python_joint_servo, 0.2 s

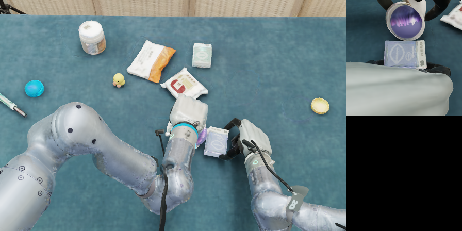R joints 31 -106 27 -89 -29 65 -32, 407 -138 21, 11 70 -71, 99 -15 0, 65, tips -14 92 119, -32 147 130, -32 79 86, -47 75 75, -63 69 70. L joints -98 -114 -14 -70 -14 70 63, 430 -48 52, 3 5 -100, 88 -47 0, 59, tips 3 88 121, 20 140 139, 27 73 101, 42 72 88, 56 65 74. Camera -4 1 858, 51 -1 -86, 1 -100 2
right.servo_j([0.541, -1.857, 0.477, -1.552, -0.510, 1.130, -0.557])
right.gripper.move(0.065)
right.move_thumb(-0.014, 0.092, 0.119)
right.move_index(-0.032, 0.147, 0.130)
right.move_middle(-0.032, 0.079, 0.086)
right.move_ring(-0.047, 0.075, 0.075)
right.move_little(-0.063, 0.069, 0.070)
left.servo_j([-1.715, -1.984, -0.240, -1.223, -0.243, 1.222, 1.092])
left.gripper.move(0.059)
left.move_thumb(0.003, 0.088, 0.121)
left.move_index(0.020, 0.140, 0.139)
left.move_middle(0.027, 0.073, 0.101)
left.move_ring(0.042, 0.072, 0.088)
left.move_little(0.056, 0.065, 0.074)

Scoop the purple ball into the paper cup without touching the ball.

right.servo_j([0.528, -1.834, 0.475, -1.576, -0.508, 1.131, -0.558])
right.gripper.move(0.057)
right.move_thumb(-0.015, 0.091, 0.120)
left.servo_j([-1.589, -1.830, -0.233, -1.368, -0.146, 1.096, 0.971])
left.gripper.move(0.056)
